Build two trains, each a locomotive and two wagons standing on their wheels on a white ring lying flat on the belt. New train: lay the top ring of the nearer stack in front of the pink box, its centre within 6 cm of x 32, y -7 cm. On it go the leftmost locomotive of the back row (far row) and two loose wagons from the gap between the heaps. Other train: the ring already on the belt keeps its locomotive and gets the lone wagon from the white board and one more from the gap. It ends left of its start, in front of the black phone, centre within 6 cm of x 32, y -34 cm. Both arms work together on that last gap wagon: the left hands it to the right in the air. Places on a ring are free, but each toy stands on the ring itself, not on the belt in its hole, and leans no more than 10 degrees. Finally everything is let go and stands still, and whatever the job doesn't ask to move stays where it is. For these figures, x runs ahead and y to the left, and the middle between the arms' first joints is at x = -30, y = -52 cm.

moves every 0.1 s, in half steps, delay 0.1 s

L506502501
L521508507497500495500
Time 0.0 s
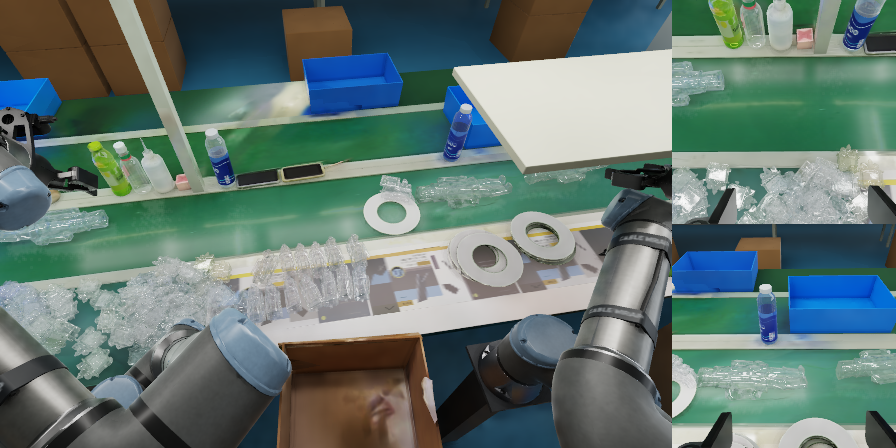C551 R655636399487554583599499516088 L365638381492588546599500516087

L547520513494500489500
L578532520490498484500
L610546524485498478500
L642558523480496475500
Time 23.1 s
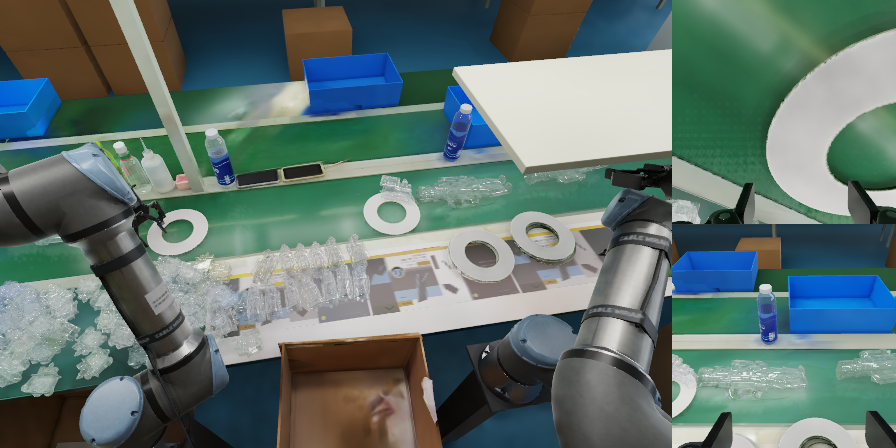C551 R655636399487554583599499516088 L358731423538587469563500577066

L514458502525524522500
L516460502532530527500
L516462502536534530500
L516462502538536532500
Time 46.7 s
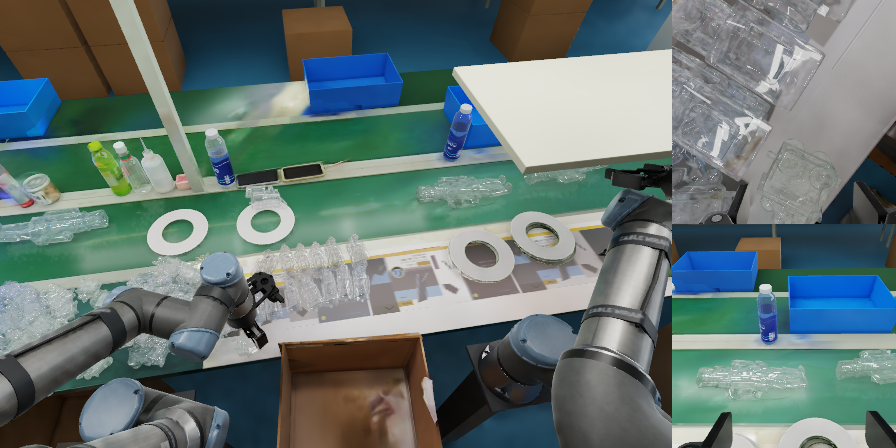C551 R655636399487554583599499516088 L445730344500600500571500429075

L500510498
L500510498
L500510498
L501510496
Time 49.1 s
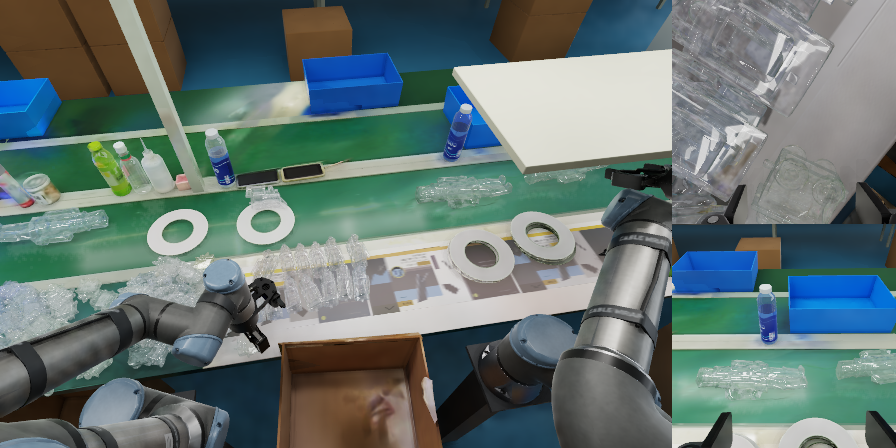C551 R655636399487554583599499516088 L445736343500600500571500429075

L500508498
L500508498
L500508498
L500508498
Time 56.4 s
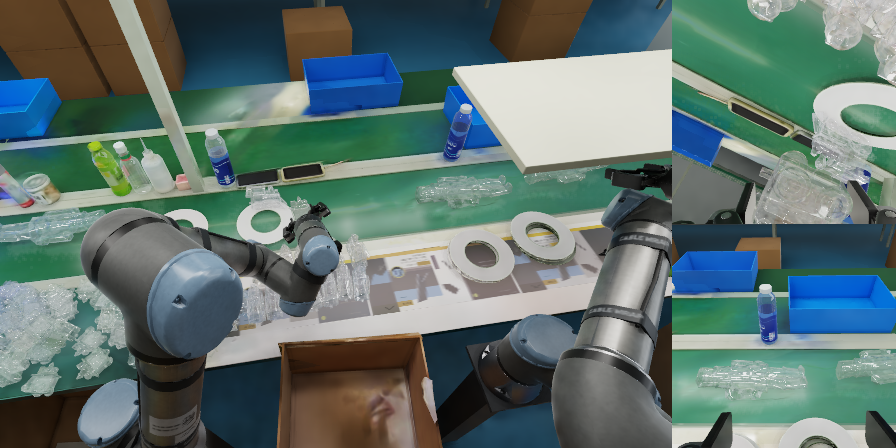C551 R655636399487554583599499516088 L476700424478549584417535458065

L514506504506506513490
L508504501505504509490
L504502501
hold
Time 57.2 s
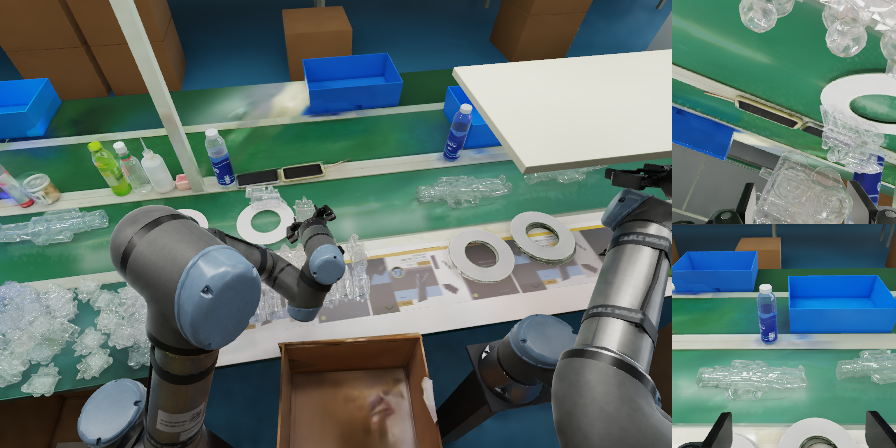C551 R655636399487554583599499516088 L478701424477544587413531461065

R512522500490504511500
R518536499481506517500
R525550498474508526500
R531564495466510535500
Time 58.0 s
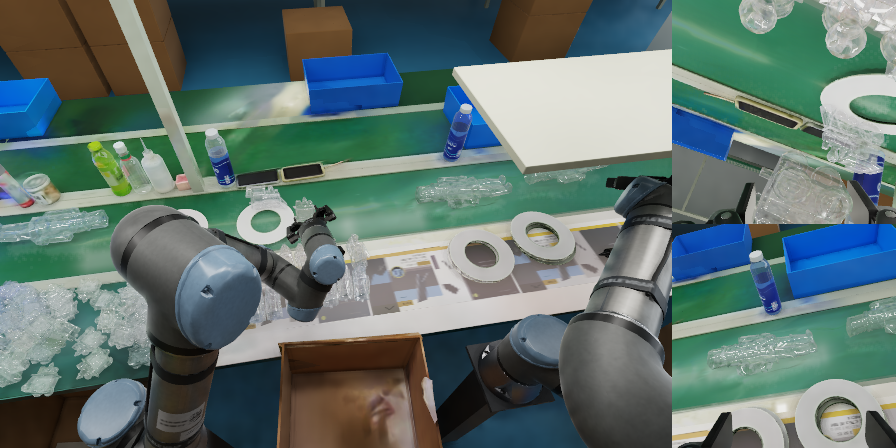C551 R661649398478567571597525506088 L478701424477545587413531461065

R540598460444526575500
R538596451441530582500
R533592444440532588500
R530584438441536594500
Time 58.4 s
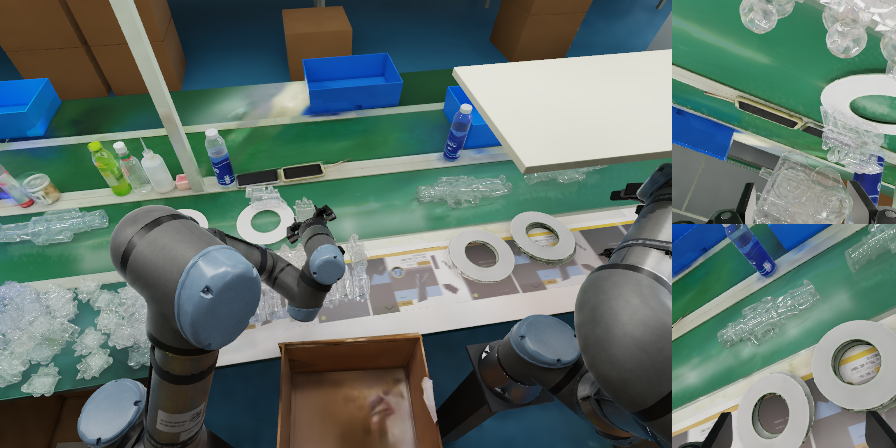C551 R666661393463573557584553487088 L478701424477545587413531461065

R526572433441538600500
R524560431442540605500
R522546431443542609500
R524532431445544611500
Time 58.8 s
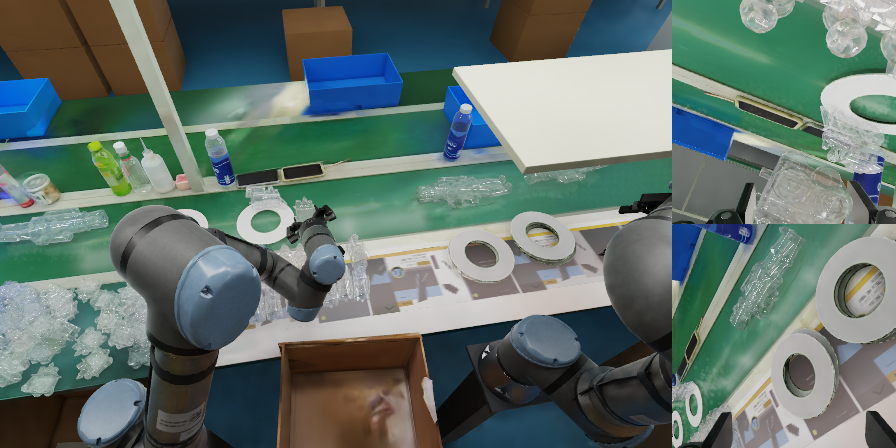C551 R669670385442566547552575459088 L478701424477545587413531461065

R528518433447546611500
R533506438449548614500
R539496441453548612500
R548488447455548613500
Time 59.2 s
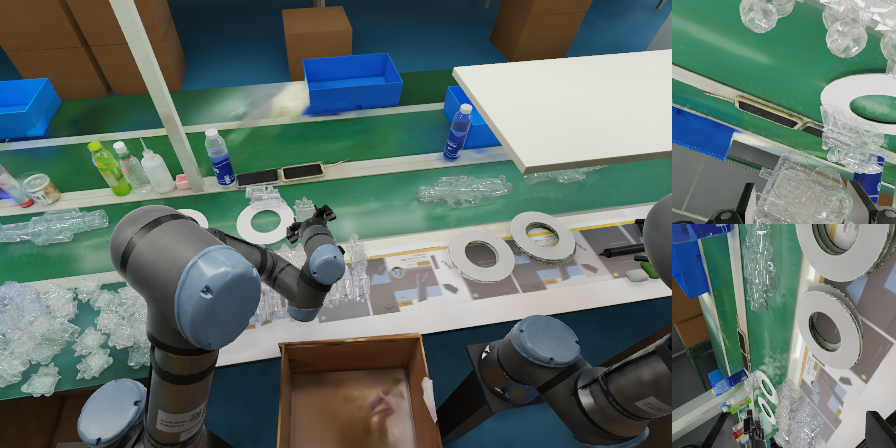C551 R672672377424545548505577436088 L478701424477545587413531461065

R556482450459546611500
R566478453462544608500
R573476456464544604500
R579476459469542601500
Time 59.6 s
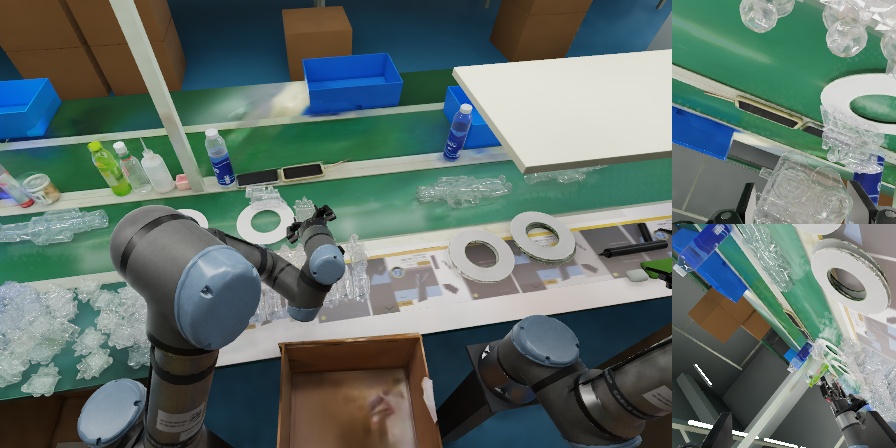C551 R678670371420518558461557428088 L478701424477545587413531461065

R585478460472538595500
R586482462475536589500
R585484462478532582500
R582488466481528572500
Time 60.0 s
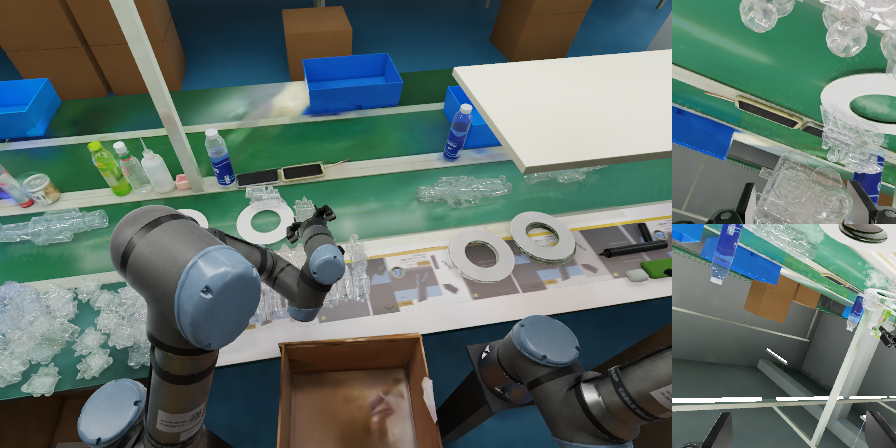C551 R688667366428495569432527432088 L478701424477545587413531461065

R573492468485524562500
R565496471488520553500
R554498478490516543500
R539498482493512531500
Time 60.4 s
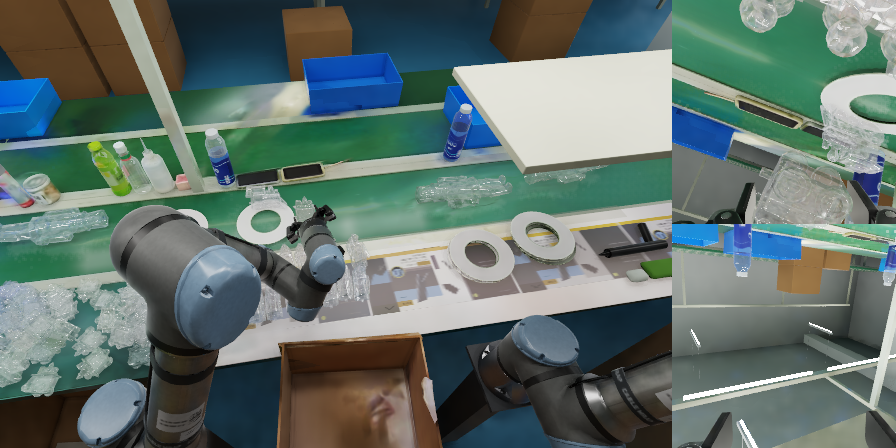C551 R697666363438482576422505438088 L478701424477545587413531461065

R526500488495508519500
R515500492498504512500
R509500497499502506500
R504500499
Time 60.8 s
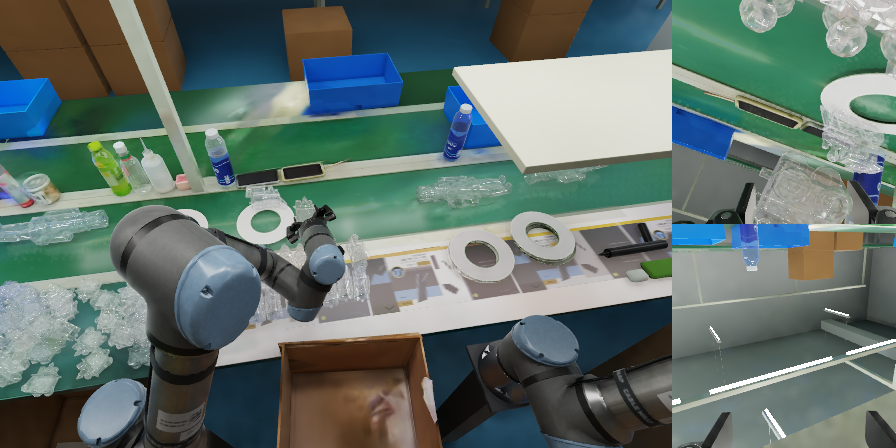C551 R699666361442479579420497440088 L478701424477545587413531461065

hold
R499500504
R494500513500492498500
R486502528501484496500
R473502548501470494500
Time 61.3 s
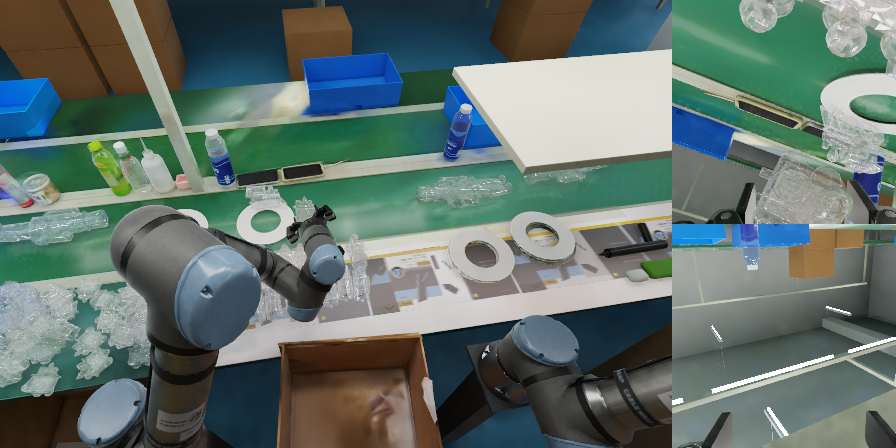C551 R699666362441479578421497439088 L478701424477545587413531461065

R458506566499456490500
R445508585500442488500
R430512601500430484500
R416518615501418480500
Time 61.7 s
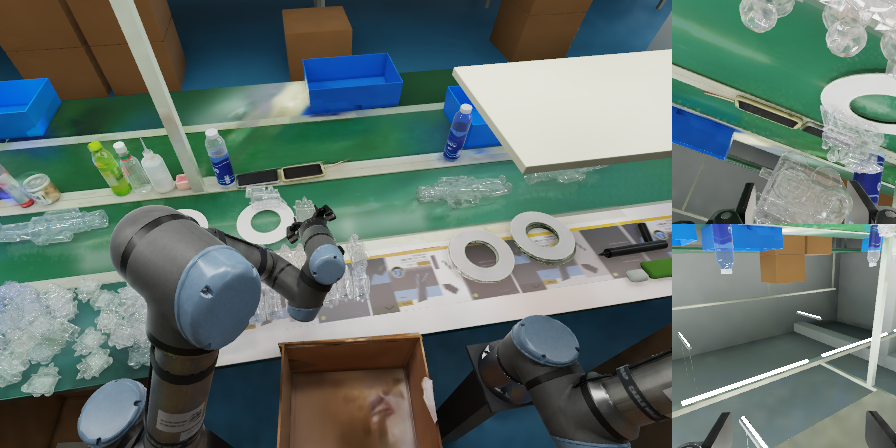C551 R694667370427481565433500425088 L478701424477545587413531461065

R403524625500408476500
R389530631500398472500
R379538636499388467500
R368546640499382464500
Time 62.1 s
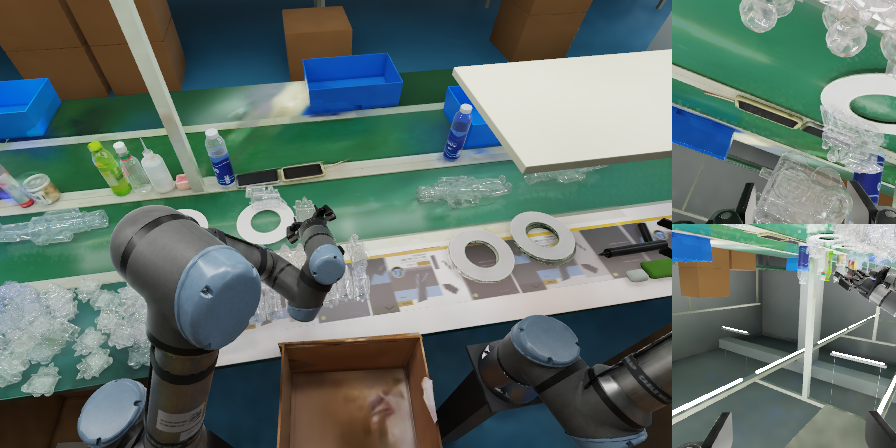C551 R683670385406490532467505406088 L478701424477545587413531461065

R359554643500376460500
R353560648503372454500
R344568653508370449500
R337572660511368443500
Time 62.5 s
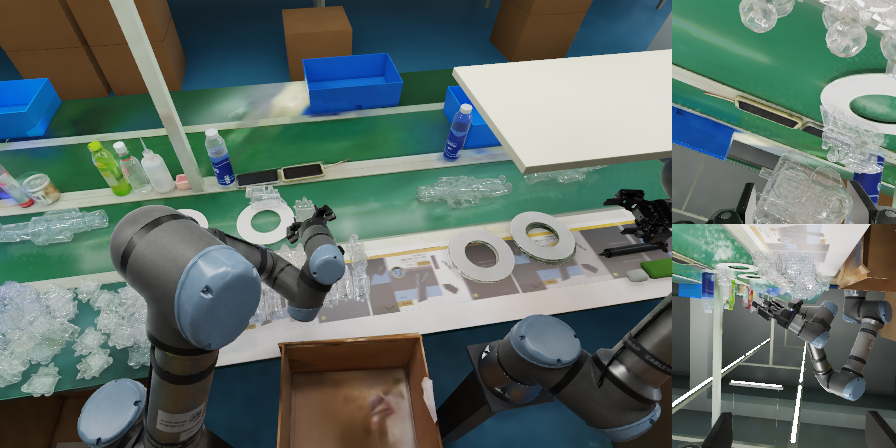C551 R666676403402507481520507402088 L478701424477545587413531461065

R326574666517370440500
R363558629515400454500
R353558634519402452500
R336556639526404449500
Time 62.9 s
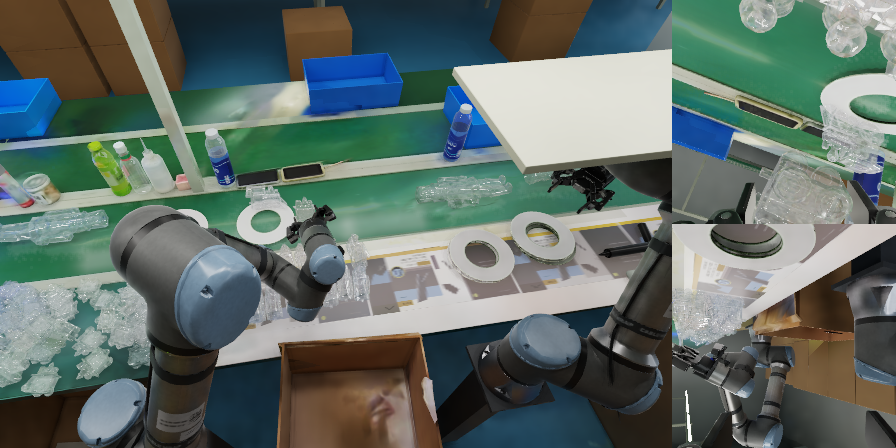C551 R647684420427528438565502424088 L478701424477545587413531461065

R305558655533398444500
R340546624529418456500
R315544630535418457500
R290540633541418458500
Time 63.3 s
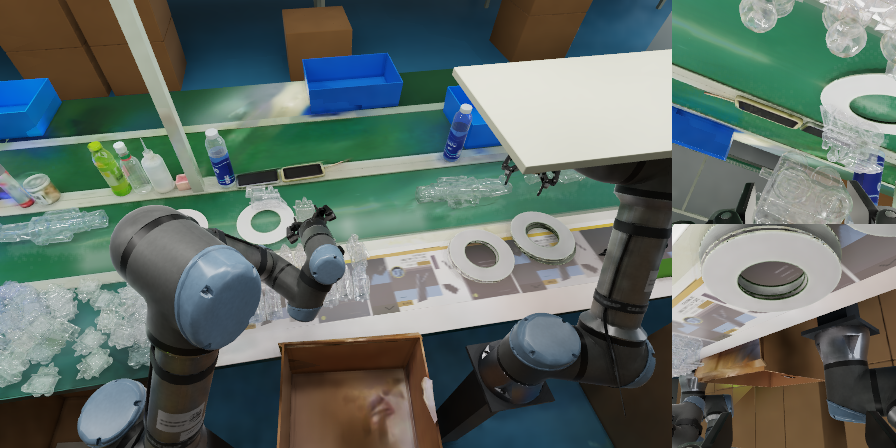C551 R627690437462548421588493454088 L478701424477545587413531461065

R329530604533436467500
R296528609542432466500
R268522607547430467500
R308516583538444475500
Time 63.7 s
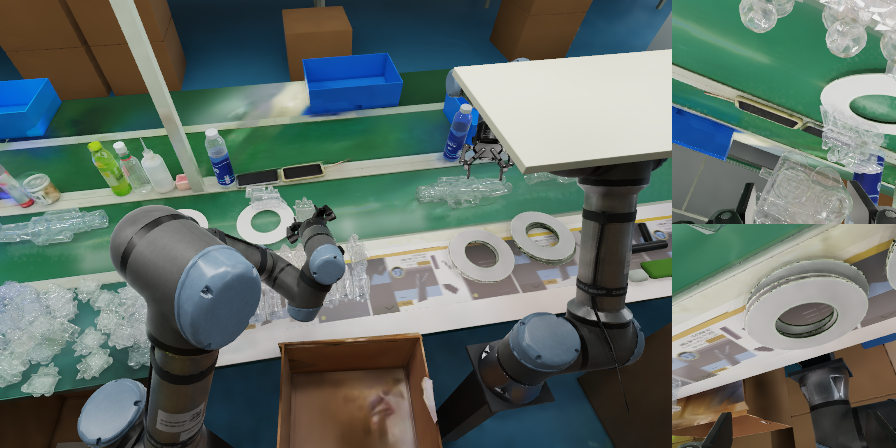C551 R605694450494564423597484480088 L478701424477545587413531461065

R275512582544442476500
R253508572550442479500
R300504555539454484500
R275500547544452486500
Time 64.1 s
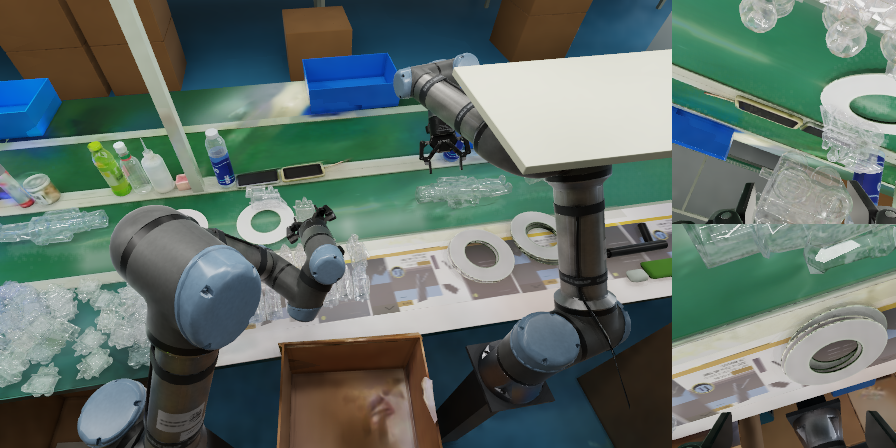C551 R578696460518576438597477500088 L478701424477545587413531461065

R262494535546454489500
R245490527548452491500
R295490516539464494500
R301488507537466497500
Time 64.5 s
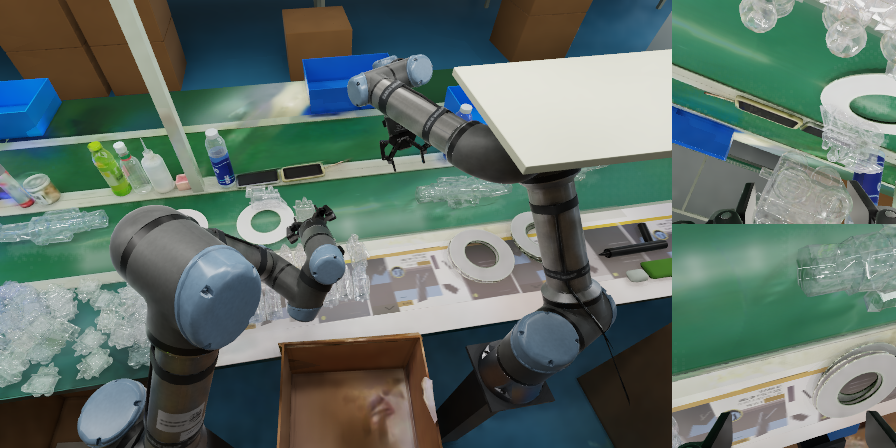C551 R550695464532585458595471514088 L478701424477545587413531461065

R314486497535470499500
R323486492532472501500
R344486487528476500500
R380488488522482501500
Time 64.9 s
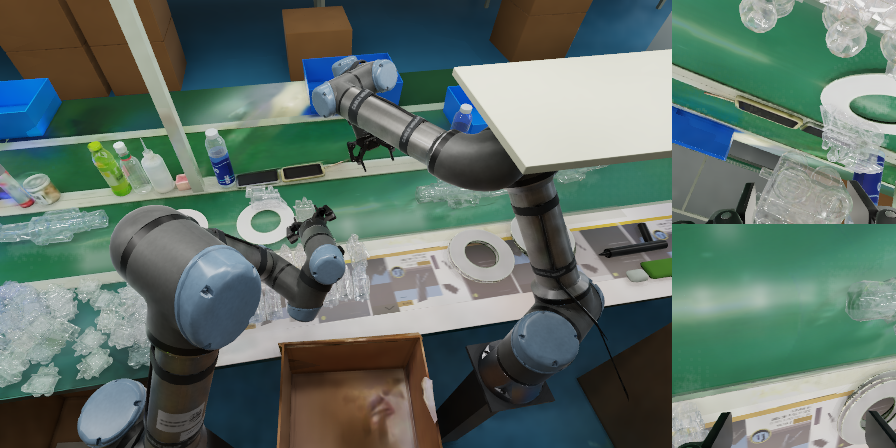C551 R529694464537589474592468521088 L478701424477545587413531461065

R421492490514488500500
R452496495508494501500
R474498496
R486498498
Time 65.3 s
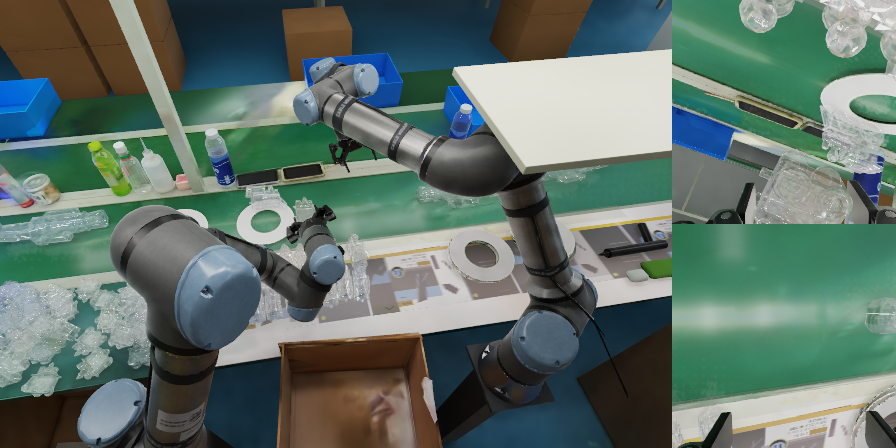C551 R520693463538591480591467523088 L478701424477545587413531461065

R492500499
R494500499
R496500499
hold
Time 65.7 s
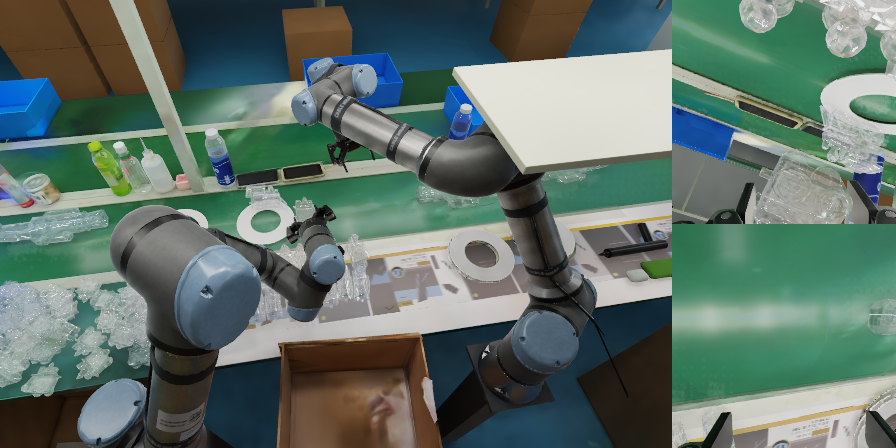C551 R519693463538591481591467523088 L478701424477545587413531461065

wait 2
R498500500500498500500
R495500495495494503500
R485500490491486507500
R476500482486478512500
R463502474481468517500
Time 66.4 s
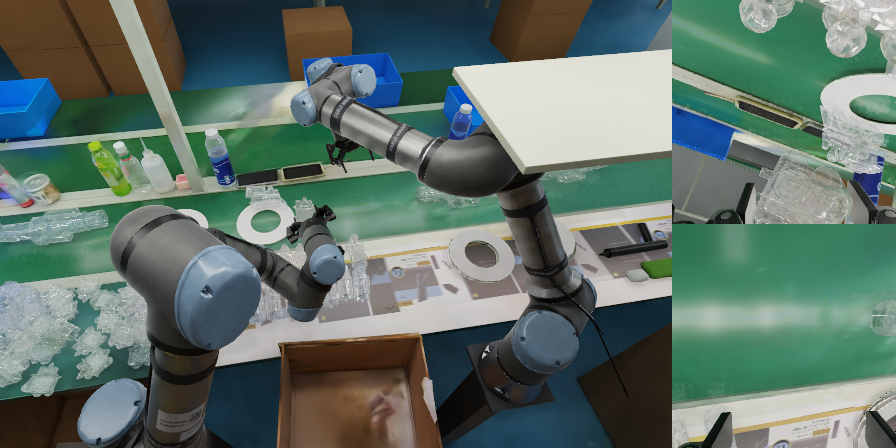C551 R518693462537591480591469527088 L478701424477545587413531461065

R455502465477458521500
R444500457472450526500
R437500450469442532500
R429496445466436535500
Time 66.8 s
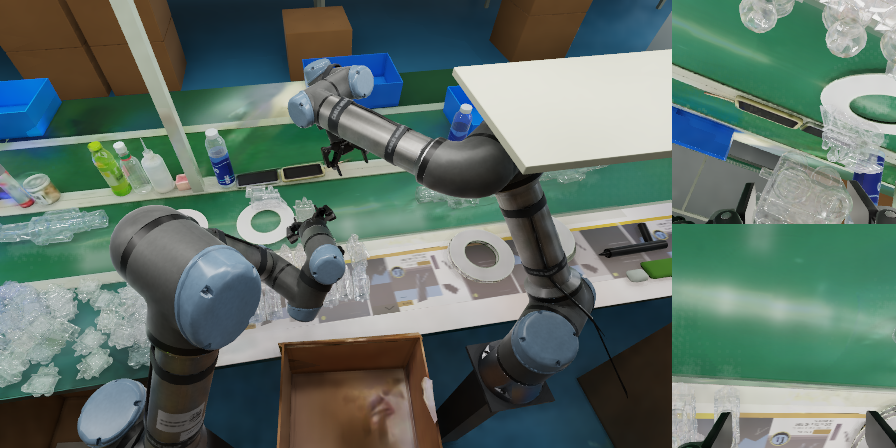C551 R512693458532592477587481545088 L478701424477545587413531461065

R424494440464430539500
R419492435463426543500
R415488433463422547500
R411486432464418551500
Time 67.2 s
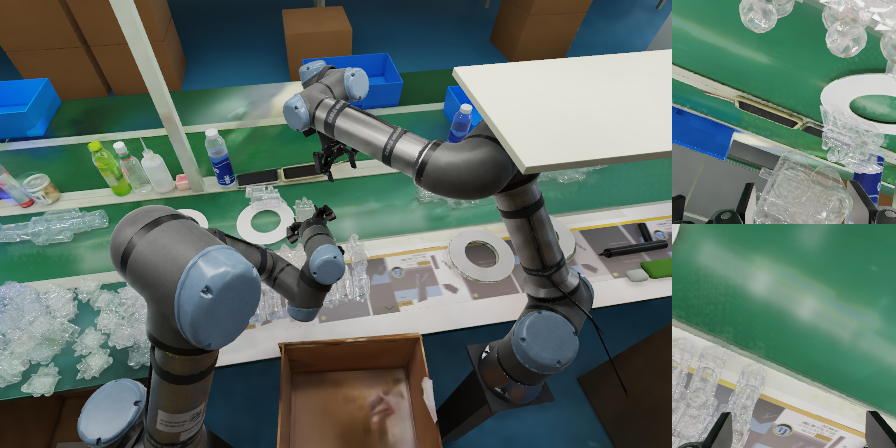C551 R503693451524593471571503570088 L478701424477545587413531461065

R411484430466418554500
R411482430468418554500
R415480431472420554500
R419478431474422553500
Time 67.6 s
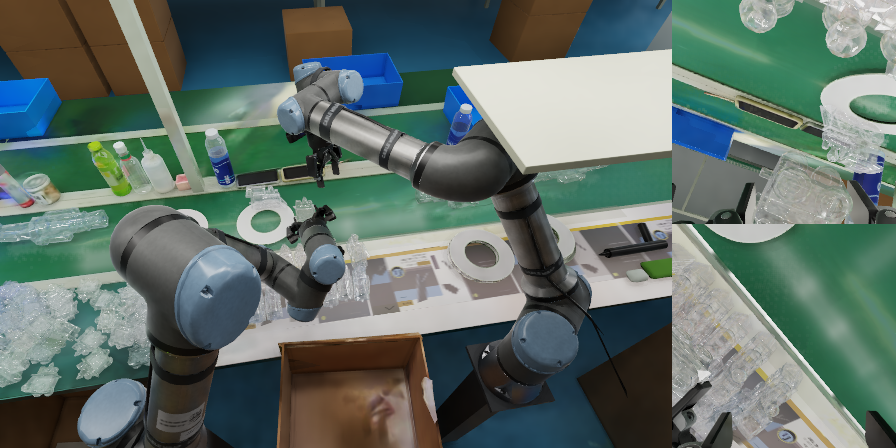C551 R492692443515592464541527587088 L478701424477545587413531461065

R423476434476426553500
R428478439478430549500
R436478444481438546500
R443478449484444542500
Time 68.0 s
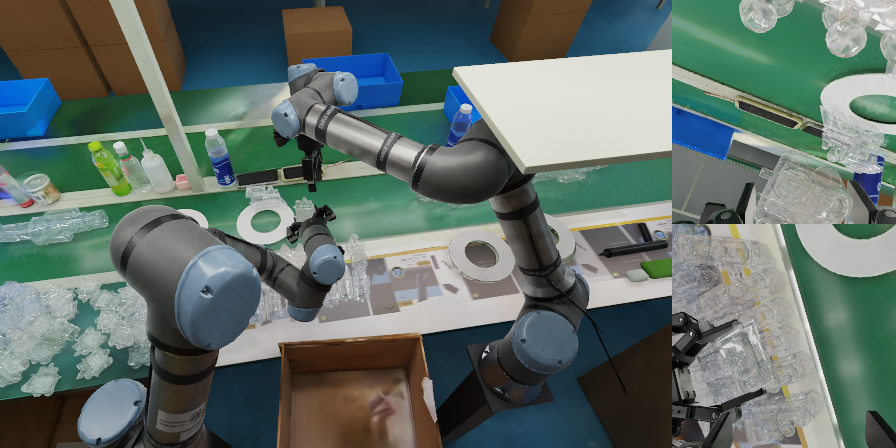C551 R483690435507591459506541591088 L478701424477545587413531461065

R452480456486454536500
R463482466489462531500
R473486476493472523500
R482490483496482516500
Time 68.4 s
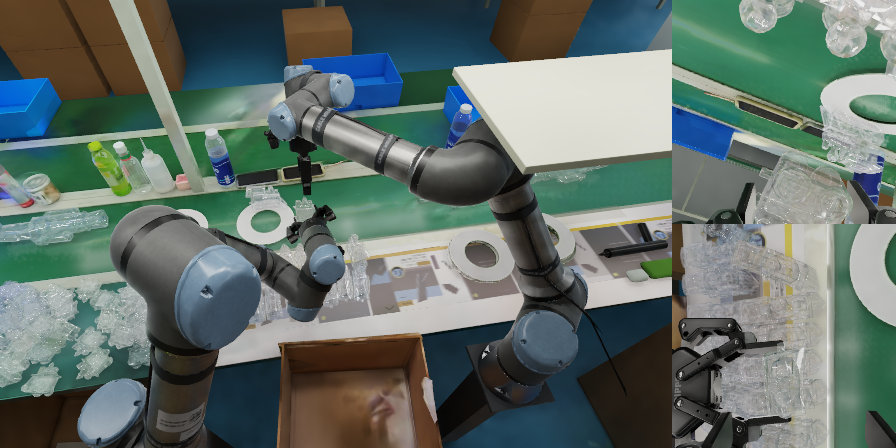C551 R477688430502589454483545587088 L478701424477545587413531461065

R491492491499490508500
R495494495499496504500
R498496498
R500496498
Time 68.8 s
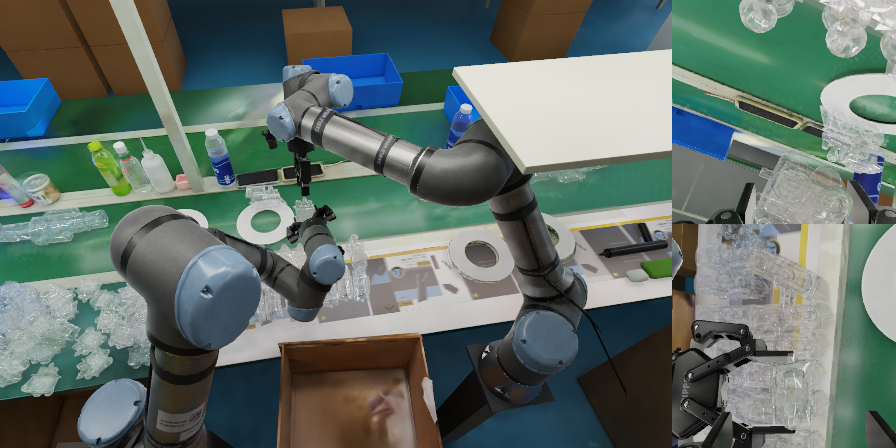C551 R476687429501589454478545586088 L478701424477545587413531461065

R500496498
hold
hold
hold
hold
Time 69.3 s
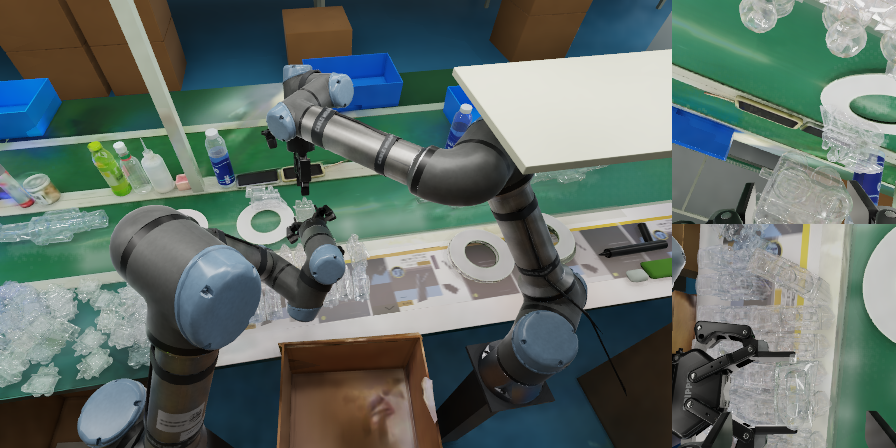C551 R476687429501589454477545586088 L478701424477545587413531461065

hold
R499510494500500500468
R498516490500500500468
R496520487500500500468
R496524485
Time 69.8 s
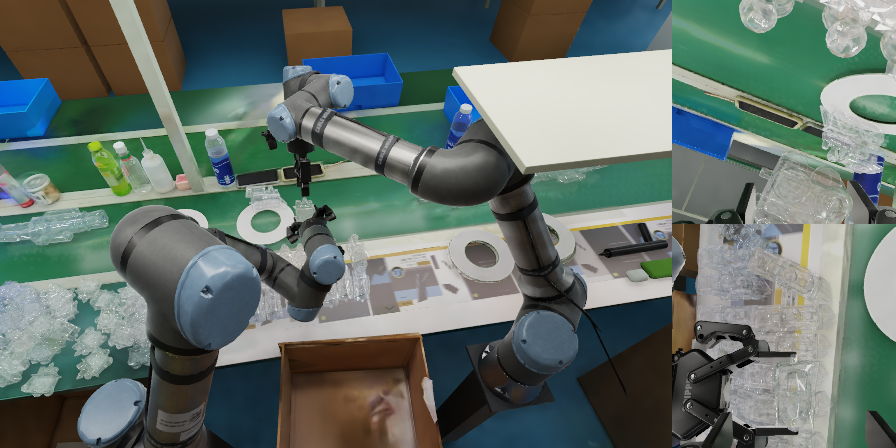C551 R476688428501589454477545586074 L478701424477545587413531461065

R496524485500500500483
R498524486
R498524488
R498522488
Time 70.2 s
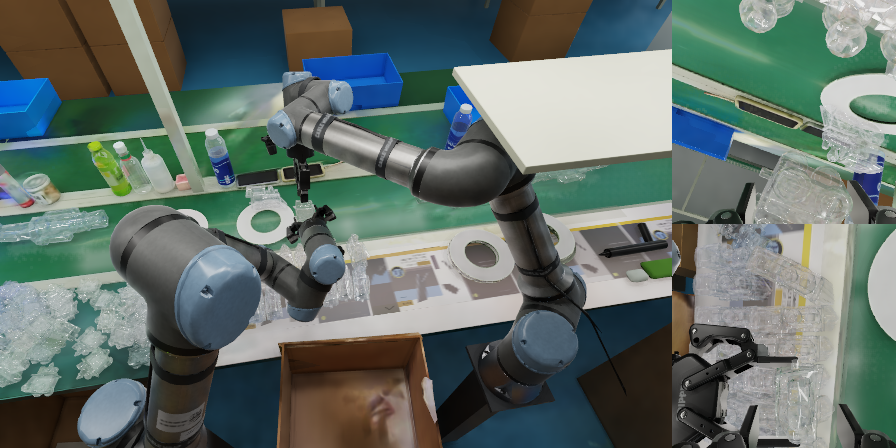C551 R476691426501589454478545586056 L478701424477545587413531461065

R499522490
R499518492
R499516492
R499514494
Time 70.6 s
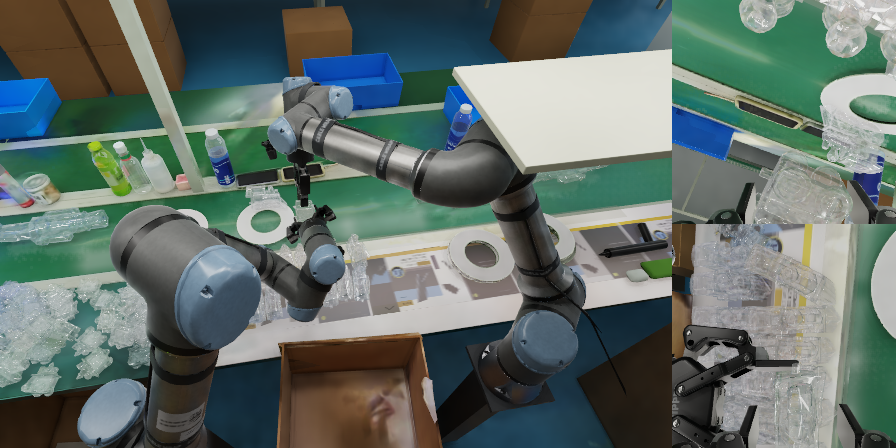C551 R476693425501589454478545586056 L478701424477545587413531461065

R499514494
R499512494
R499512494
R499510494
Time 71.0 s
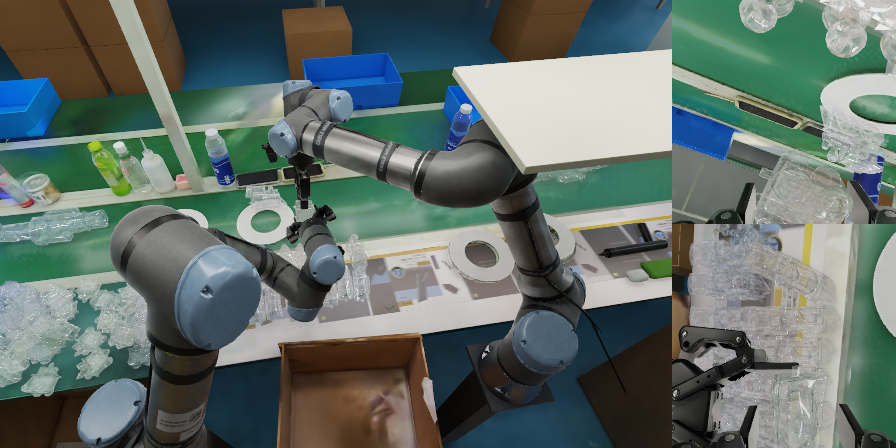C551 R476695424501589454478545586056 L478701424477545587413531461065

R499510496
R499510496
R501508496
R501508496
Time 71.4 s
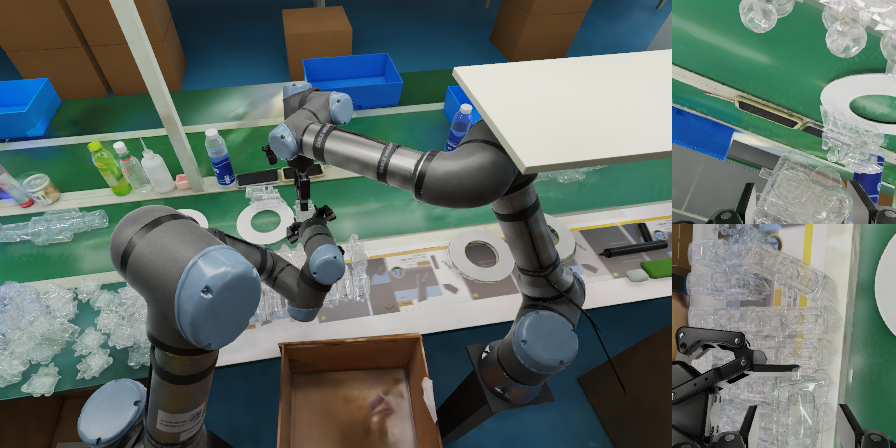C551 R476696424501589454478545586056 L478701424477545587413531461065

R501508496
R499508496
R498508498
R498508498
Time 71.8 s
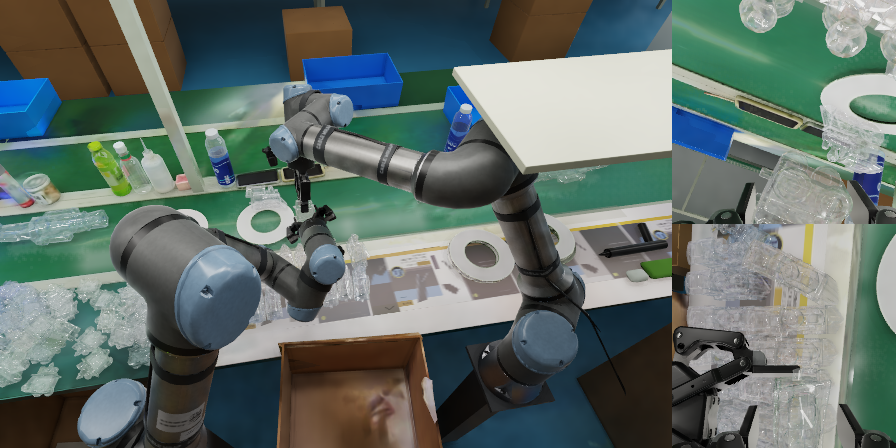C551 R476697423501589454478545586056 L478701424477545587413531461065

R498508498
R499508496
R499506496
R500504498
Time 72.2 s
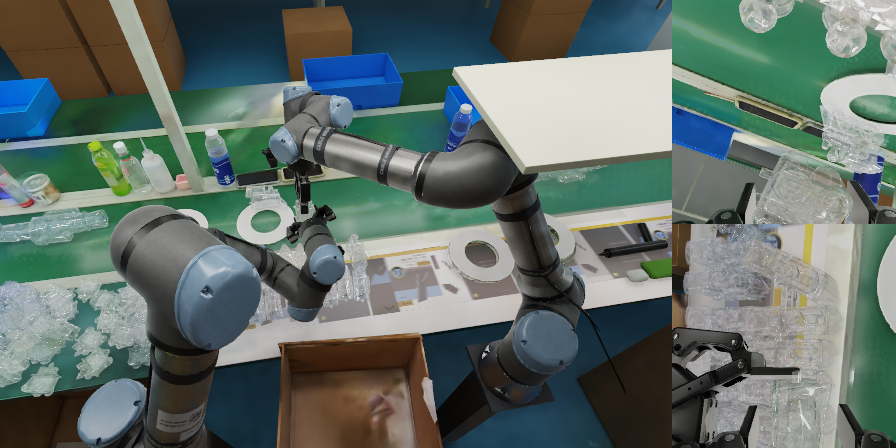C551 R476698423501589454478545586056 L478701424477545587413531461065

hold
hold
hold
R500502500500500500460
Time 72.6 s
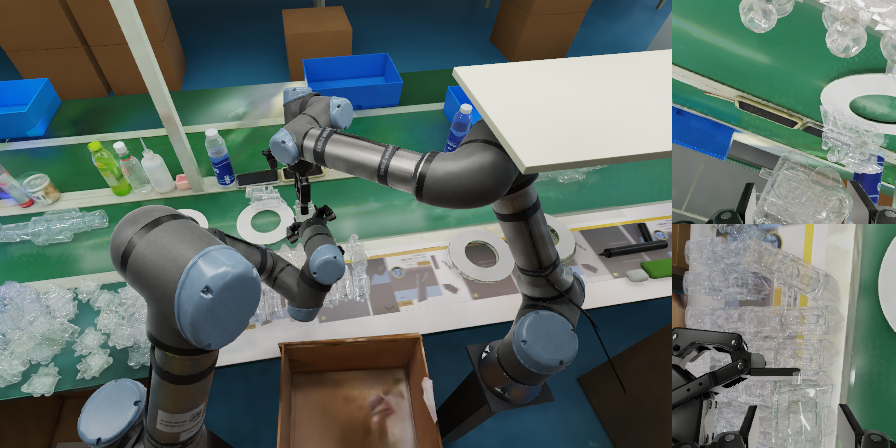C551 R476698423501589454478545586056 L478701424477545587413531461065

R500502500500500500460
R500502500500500500460
hold
R500500500500500500460
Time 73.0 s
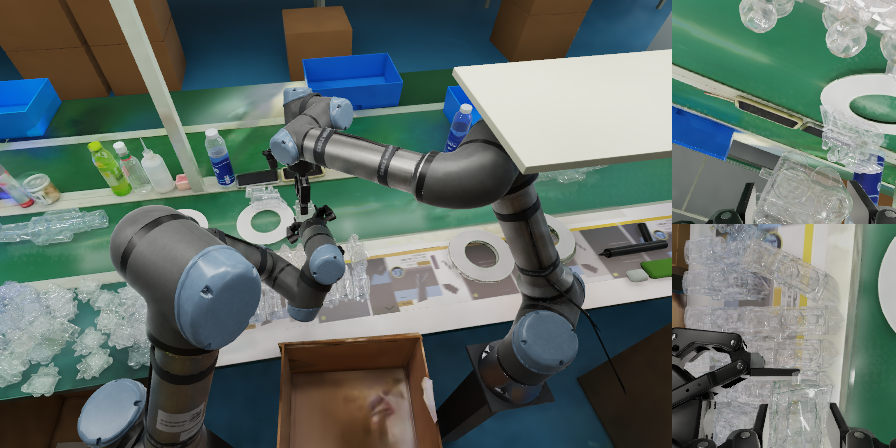C551 R476698423501589454478545586031 L478701424477545587413531461065

R500500500500500500470
R500500500500500500470
R500500500500500500470
L500500500500500500523
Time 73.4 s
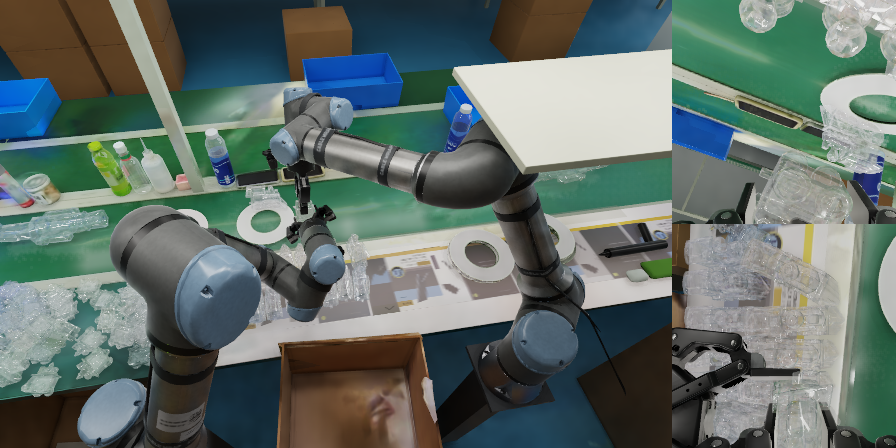C551 R476698423501589454478545586030 L478701424477545587413531461065

L500500498500500500523
L500500498500500500523
L500500498500500500523
L500500498500500500522
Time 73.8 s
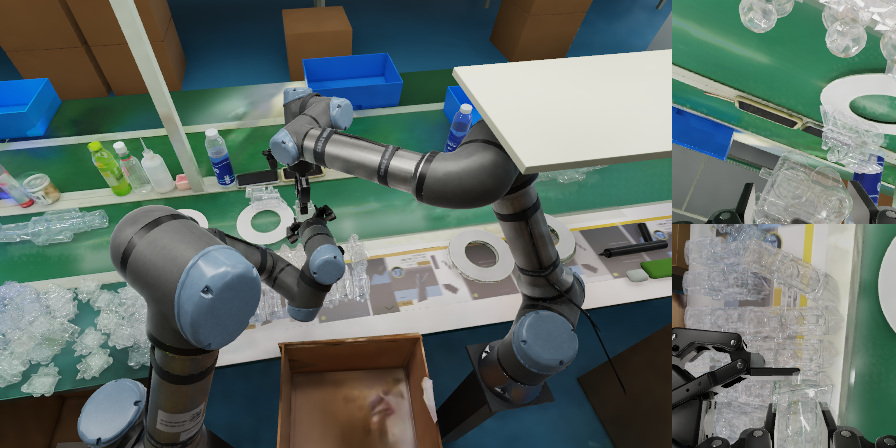C551 R476698423501589454477545586030 L478701424477545587413531461081

L500500498500500500507
hold
hold
L513490470498500498500
L538468407
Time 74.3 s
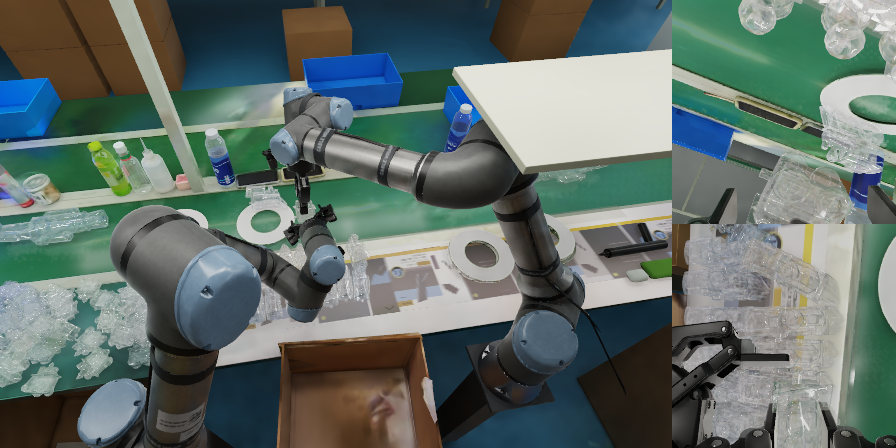C551 R476698423501589454477545586030 L478701424477545587413531461087

L556448343
L556444326
L541454359
L524470405
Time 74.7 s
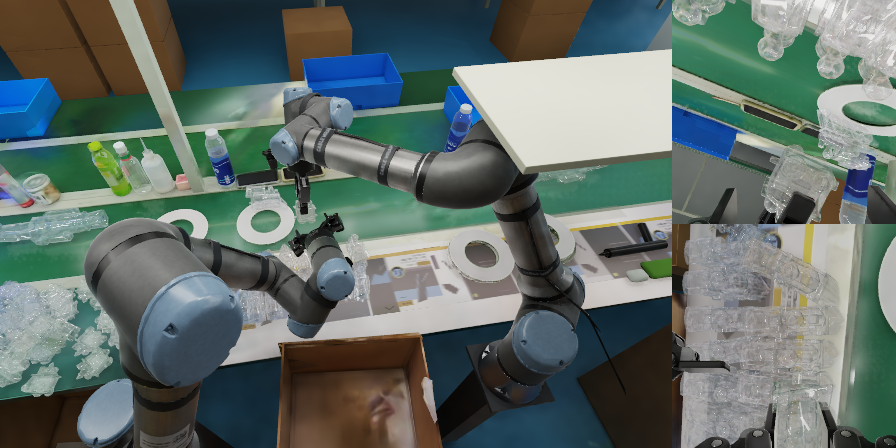C551 R476698423501589454478545586030 L484695407478545586414532461087

L512484447
L506492475
L502496488
L501498496
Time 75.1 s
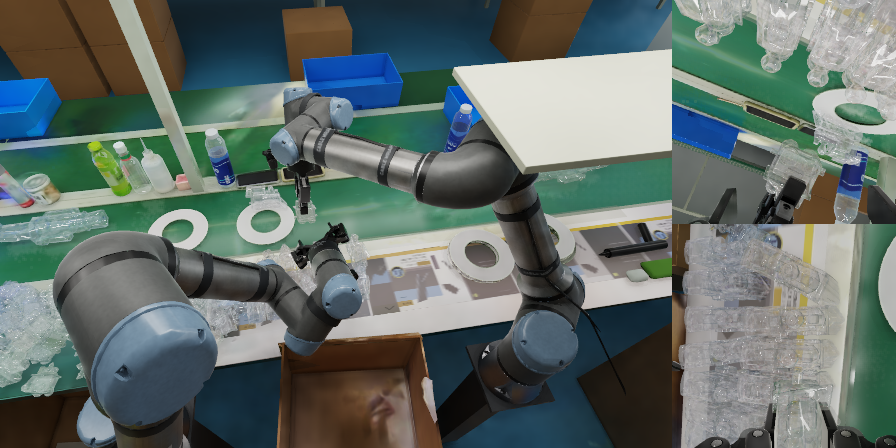C551 R476698423501589454478545586030 L486693400478545586414532461087

hold
L499502504
L499502504
L499502504
R491508503504502499490 L499502504
R468530511513506494490 L499502504
R434558523524514489490
